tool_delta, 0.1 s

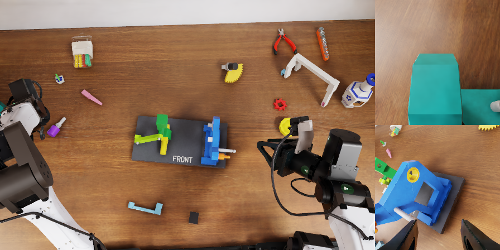R 202 739 237, -62 53 58, 78 52 35, 39. L -516 865 284, -74 65 -19, -24 0 97, 14. Camera 906, 1 93 36, 100 -1 0

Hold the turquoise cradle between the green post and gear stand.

R500500500500500500501 L533484458500501501486
